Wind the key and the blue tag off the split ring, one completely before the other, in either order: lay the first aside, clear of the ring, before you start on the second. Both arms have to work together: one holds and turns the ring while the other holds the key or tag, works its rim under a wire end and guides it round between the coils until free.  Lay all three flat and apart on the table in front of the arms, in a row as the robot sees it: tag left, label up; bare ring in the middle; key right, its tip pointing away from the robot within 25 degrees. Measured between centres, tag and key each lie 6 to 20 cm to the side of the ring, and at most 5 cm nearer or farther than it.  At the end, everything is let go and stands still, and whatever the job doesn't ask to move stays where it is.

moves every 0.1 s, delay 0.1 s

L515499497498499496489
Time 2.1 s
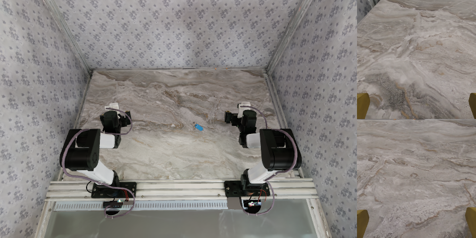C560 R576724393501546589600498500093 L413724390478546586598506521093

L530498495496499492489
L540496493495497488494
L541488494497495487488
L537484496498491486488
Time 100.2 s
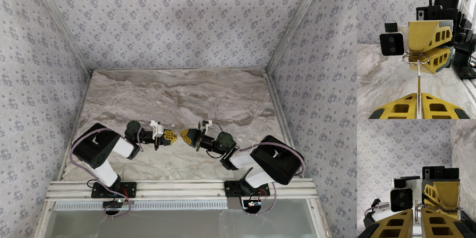C560 R500693345405492531490599495005 L496703344600503498498495400001

R497493475525473496495 L502489494521516495500
R497497475524473495495 L502492494522514496500
R498499475524473494495 L502494495522512498500
R499503476522475494495 L501496497521509499500
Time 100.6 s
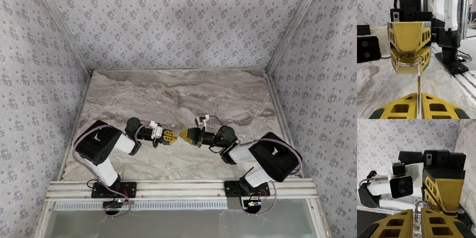C560 R499690342401491509492599513005 L496700341598501482482512402001

R499505478521476494495 L501498498519506501500
R500508480518478494495 L501500499517504502500
R501511481516480493495 L501503500515503503500
R502513482514481493495 L501505501513502504500
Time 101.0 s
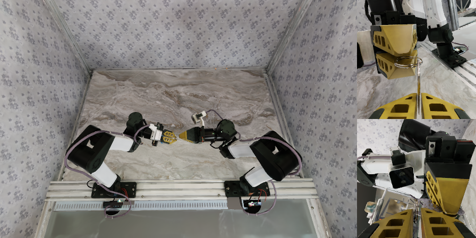C560 R498688339401493490490594532005 L496698339597505476475531408001

R502514482512482493495 L502505501513502504500
R503513483512483493495 L502503502513501504500
R504512483511484494495 L502502502514501505500
R505511483511485494495 L503500502515501506500
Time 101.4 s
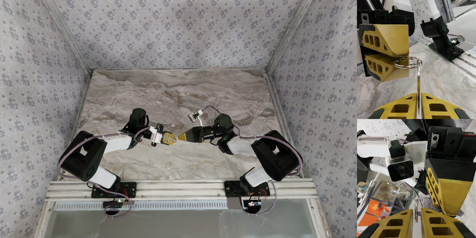C560 R498689337403499477489588546005 L495699338596511473471540413001

R506511483511485494495 L503500502516501507500
R506512483509486494495 L503500503517500508500
R507514483508486494495 L502501503518500509500
R507515482507487495495 L503502502518500510500
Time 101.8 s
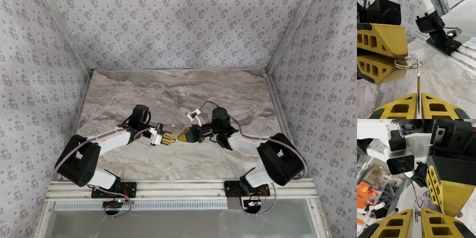C560 R497688336405505468485579559005 L495697338594518472467547418001

R508515481506487495495 L503502501518501511500
R508514480506487495495 L504500500518502512500
R508513480506488496495 L503498499519503512500
R509512479508488497495 L503497497520504514500
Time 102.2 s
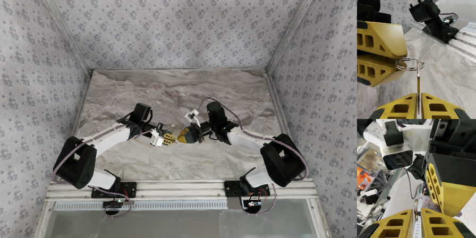C560 R497689335408512462481570569005 L495698338592531475461553424001

R509513479509488498495 L502497495520505516500
R509512478509488499495 L502496494520506518500
R508512478510489500495 L501495494521507520500
R507514479510490501495 L500496493520507522500
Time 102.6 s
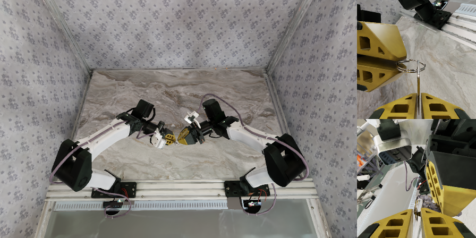C560 R498688333411517458474556579005 L495697337585548477451557434001

R506513480510491502495 L500495494519507524500
R505512482510493502495 L500493495518507524500
R505510483510494503495 L501491496517507523500
R506510484509496504495 L503491496515507522500
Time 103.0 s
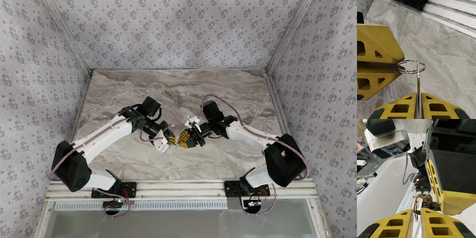C560 R498689330413519455465539585005 L493696336568571482433551446001

R506511485509497504495 L504492496513507522500
R506513485509498505495 L505494496512507523500
R505513487510498506495 L505494496511506524500
R504512488510499508495 L505493497511505523500
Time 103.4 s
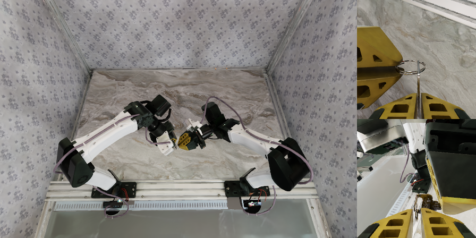C560 R498688328412518456460524588005 L493694334547587488419538456001

R504511489510499509495 L505492497510504523500
R503511489509500509495 L506492497509503523500
R503510490507501509495 L506491497509502522500
R503510492502501505495 L507493498507501514500
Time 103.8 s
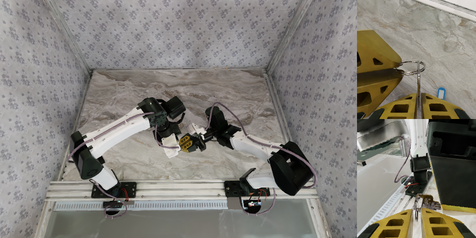C560 R498689326410514458458505591005 L493692333521597493409518464001

R503510494 L507495500505499507500
R503510495496500498495 L508496502503499501500
R503512495495500496495 L509498502
R504513495494500495495 L509500501
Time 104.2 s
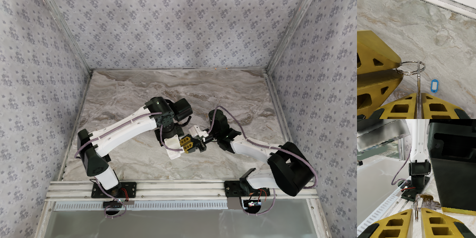C560 R498688325410510458458497591005 L492691332512599497407510465001

R504513495494500495495 L509500501
R504513494494500495495 L509500501
R504512495494500496495 L509499501
R503511496495500496495 L508497502
R502508497496500497495 L507495503502499497500
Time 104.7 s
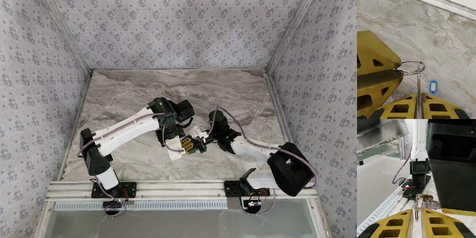C560 R499689324410510458458499591006 L493692332509599496407507465001

R501507498496500497495 L507494504502499496500
R501507498496500497495 L506495503502500496500
R501507498496499497495 L505497502501500497500
R501506498496499497495 L505498502
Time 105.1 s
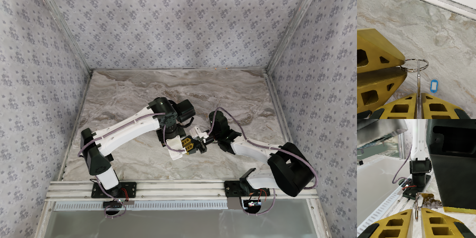C560 R499690324410511459458499591006 L494691332510599497407508464001

R501505498497499498495 L505498502
R501503498 L504498502
R500502499 L503499501
L502499501
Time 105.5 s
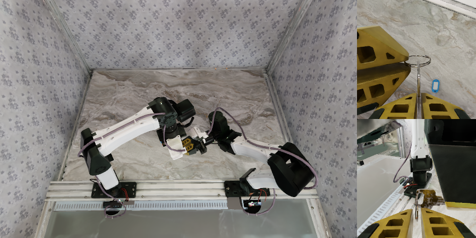C560 R499691324410512459459502591006 L494691332511599498407509464001

hold
hold
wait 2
R500501499499499500514
R500501499500499500512
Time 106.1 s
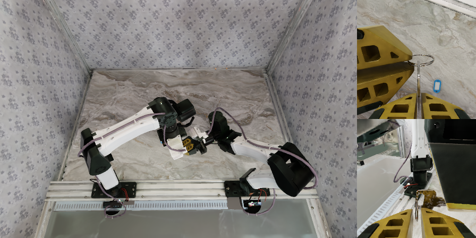C560 R499691324410512459459503591006 L495691332512599498407510464001

R500500499500500500509
hold
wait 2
R506498502
R511497504
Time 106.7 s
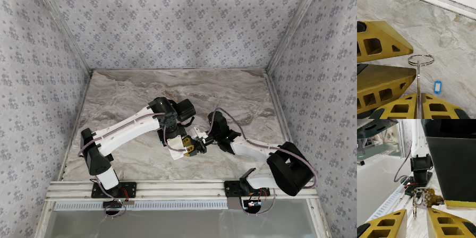C560 R499692324410512459459504591017 L495691332512599497407511465001

R523496509500499501505
R532491513501499501505
R538486514502498503507 L499500501499488501500
R541483510502496504500 L499500501497476501500
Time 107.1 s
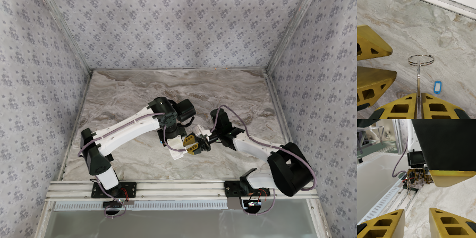C560 R505692329409514461462504592022 L495691332512599497407511464001

R532492503498498502500 L499500501495461501500
R526495503495503501500 L499500501494451502500
R520488505496507502500 L499500500492442502500
R511484506498509503500 L499500501491435502500
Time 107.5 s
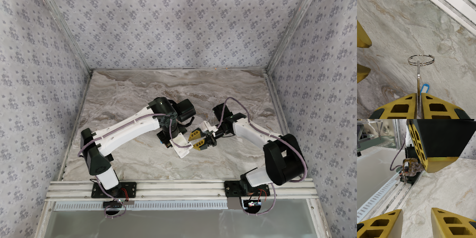C560 R511693334409517463462502593025 L495691332512599497424507435001

R503485505499509503500 L499500501490429502500
R499487512500511502500 L499500501490424502500
R497488519500512501500 L500500500489421502500
R496489522501513500500 L500500500489419502500
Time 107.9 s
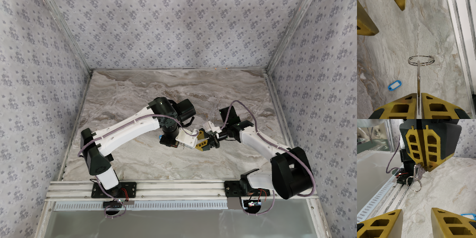C560 R513692333406516470470505595025 L495691332513599496480499402001

R496490522502513500500 L499500501489418502500
R496490521503513500500 L499500501489418502500
R497490521504513500500 L499500501489420502500
R497490520504514500500 L499500501489423502500
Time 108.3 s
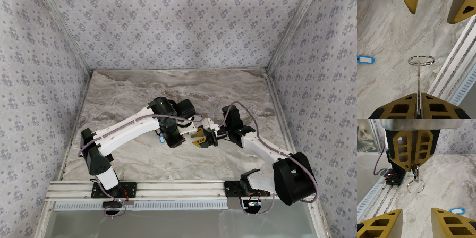C560 R512692338404518480481507598025 L495691332513599496554489416001

R489491515504510500500 L499500501490430502500
R482491510504507501500 L500500501492440502500
R479491507504504501500 L500500500493451501500
R482494508503504502500 L500500501495463501500
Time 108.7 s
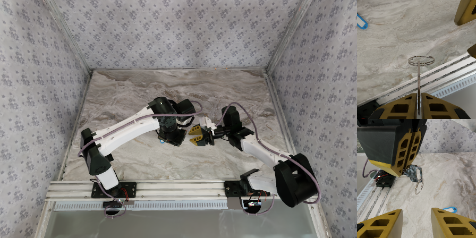C560 R508692340403520487488505599025 L495691332514599496593486466001

R485497509502505501500 L499500501496472501500
R487497509502505502500 L499500501497479501500
R489496508503504502500 L500500500498483501500
R490496508503503502500 L499500501498485501500
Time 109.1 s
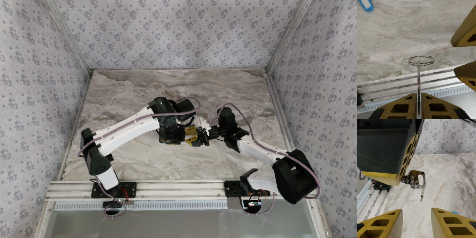C560 R504692340403520488489506599025 L495691331514599496599486493001

R490496508503503502500 L499500501499487501500
R489495507503503502500 L499500501499487501500
R491494507503503502500 L499500501499490500500
R494493507503503502500 L499500501500493500500
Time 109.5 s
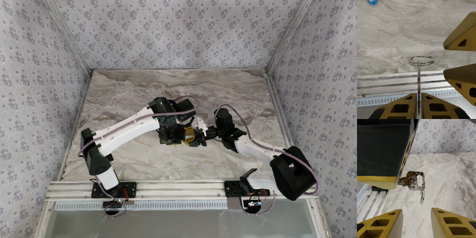C560 R501693340403520488489506599025 L495691331514599496599486504001

R497493508503503502500 L499500501500496500500
R498493507503502502500
R498493507503502502500
R498493506503502502500
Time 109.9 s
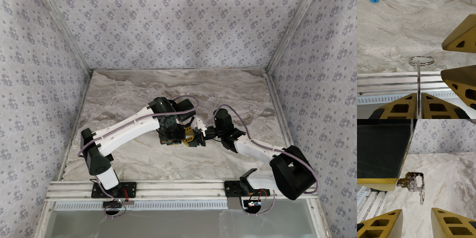C560 R500693340403521489490506599025 L495691331514599496599486508001

R498493506503502502500
R498494505503501502500
R499495503
R499496502
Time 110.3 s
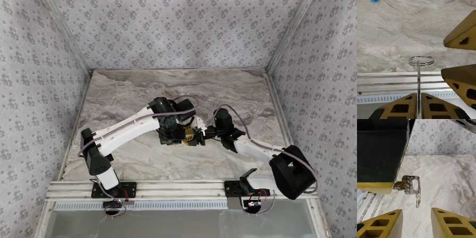C560 R500693341402520491491504600025 L495691331514599496599487509001

R500496502
R500497501
R500497501
R500497501
R500497501
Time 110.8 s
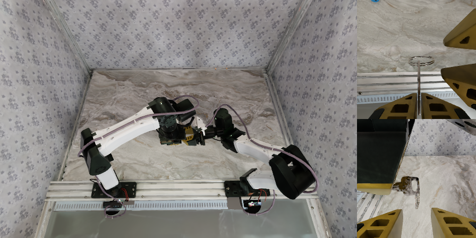C560 R500692341402519491491503600025 L495691331514599496599487509001

hold
hold
hold
hold
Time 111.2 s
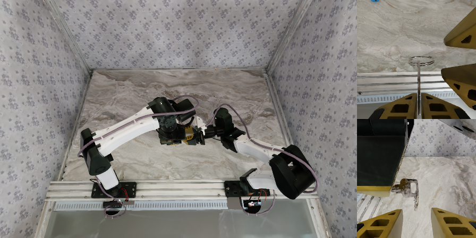C560 R500692341402519491491502600025 L495691331514599496599486509001

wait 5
R499500499493500499500
R498500499487500499500
R495501499484499499500
R494505498484499499500
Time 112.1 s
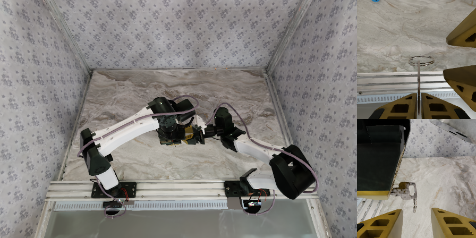C560 R499691342402518491492507599025 L494691331514599496599487509001

R492507497487498499500
R490505495491498500500
R492502495495497500500
R494500497498498501500
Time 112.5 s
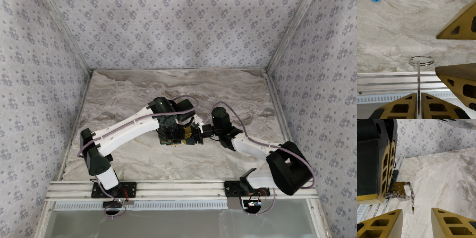C560 R498693342402519489493519598025 L494691331514599496599487509001

R497500499
R497501498
R498502498
R498502498
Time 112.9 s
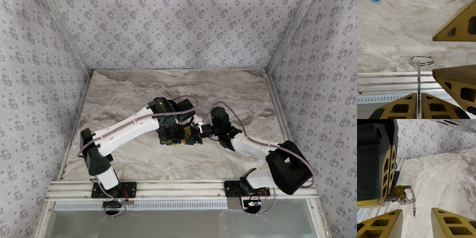C560 R497692342402518489492519598025 L494691331514599496599487509001

R498502498
R499501498
R499501498
R500501498
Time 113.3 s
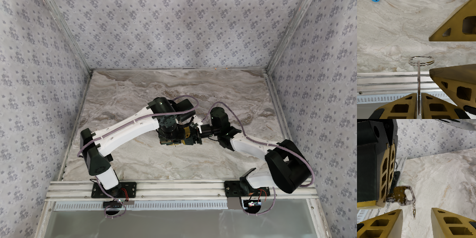C560 R497692341402518488492520598025 L494691331514599496599487509001

R500501498
R501502499
R501502499
R501502499
R501502499
R501502499
R501502499
R501502499
R501502499
R501502499
R501502499
R501502499
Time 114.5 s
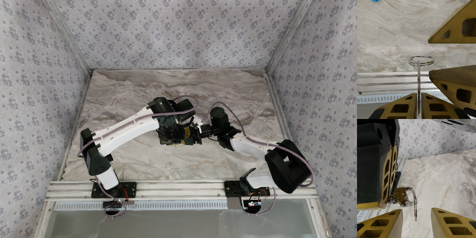C560 R496692341402518487491519598025 L494691331514599496599487509001

R501502500
hold
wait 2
R500501499500500500484
R499501499500500500484
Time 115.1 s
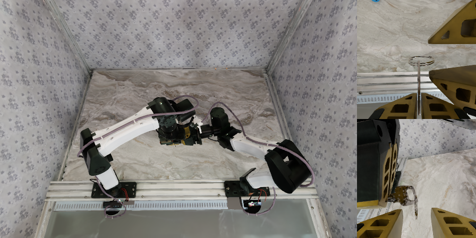C560 R496692341402518487491520598022 L494691331514599496599487509001

R499500500500500500481
R499499500500500500489
R499499500500500500495
R499499500500500500495
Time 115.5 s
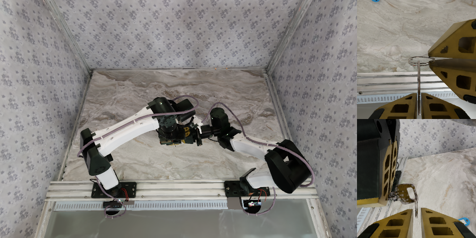C560 R497693341403518487491520598005 L494691331514599496599486509001

R499499500500500500495
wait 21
R501497503501500502495 L501498502500499493500
R502496505502500504495 L501496504500498485500
R503494506503499506495 L502493506501497478500
R504491506505499507495 L507487507502497473500
R506491505505498508495 L511486507503498471500
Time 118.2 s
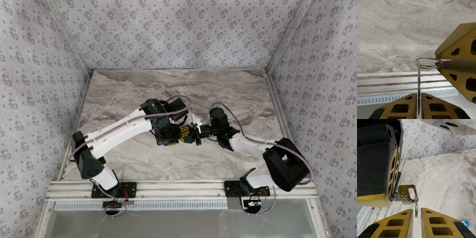C560 R496693341402517487490520598005 L493692332525597496596475514001

R508492505505498508495 L512488507503499471500
R509493505505498508495 L512489507503500472500
R510493504505498508495 L511489506503501472500
R510494504505498508495 L511489505503501472500
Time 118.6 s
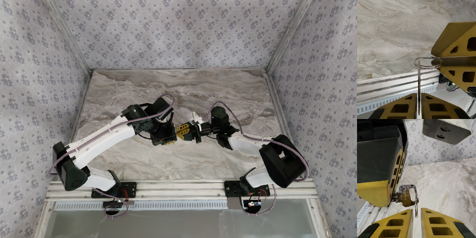C560 R496690344402511487488516598005 L493690334550587501585450517001

R510495503505498508495 L510489505503502472500
R510494503505498508495 L510489504503502472500
R511493503506499508495 L510489504503503472500
R511492503506499508495 L510489503503503471500
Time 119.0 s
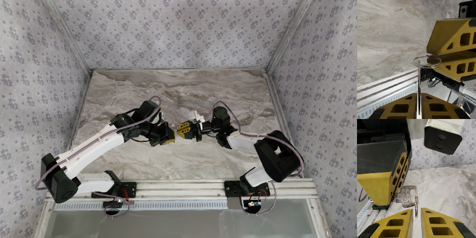C560 R496690345401506485486514598005 L494689335571570504569429515001

R511491503507499508495 L509489503503503471500
R511490502507499507495 L509489503503504471500
R511490502508499507495 L508488502503504472500
R510490501507500507495 L508488502503505473500
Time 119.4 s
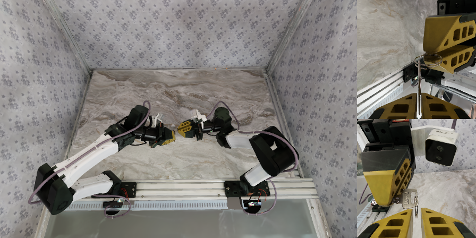C560 R497689347401501484484512598005 L494690336587550506549413512001

R509493501506500506495 L507486503504504473500
R508498500504500504495 L509475503508506472500
R509500500503500503495 L510469502510506471500
R509501501 L509468502511506473500
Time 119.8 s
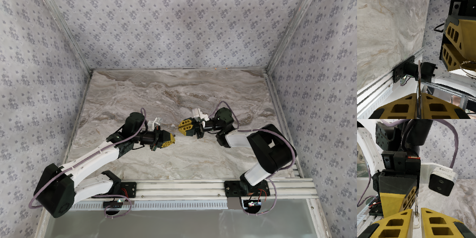C560 R497686347402496483483506598005 L494694337594533506532407516001

R508503501 L508472501511506475500
R508504501 L507475501510506477500
R507504502500501501495 L506476500510505479500
R507504502 L504476500511505480500
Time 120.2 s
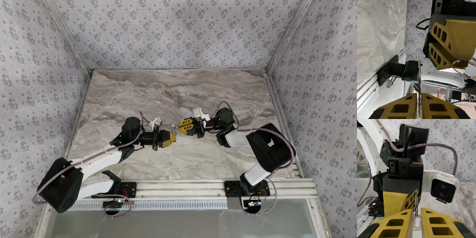C560 R498685347402495482482504598005 L495693338599515505514402513001

R507504502 L503476499511504480500
R507503502500501501495 L502478499511504481500
R508503502 L502479497511503482500
R508504503501501501495 L502479497511503487500
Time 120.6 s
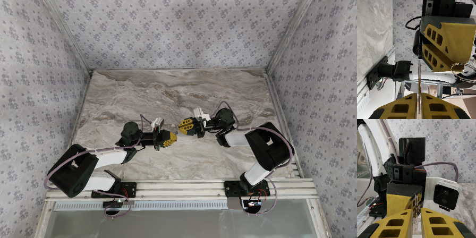C560 R498685347402494481481504598005 L496693339600502504502401511001

R508503503 L502481496511502492500
R507503502 L503485495510502495500
R506503502 L505491495508502497500
R506503502 L506492494508502497500
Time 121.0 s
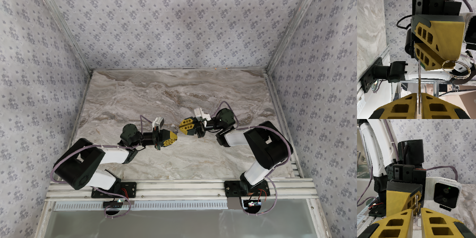C560 R498685347402493481481503598005 L496692339600497504497400508001

R506503502 L506493493508502497500
R505504502 L505493491507502497500
R504504500 L503494491507501497500
R502504499 L502494492507500497500
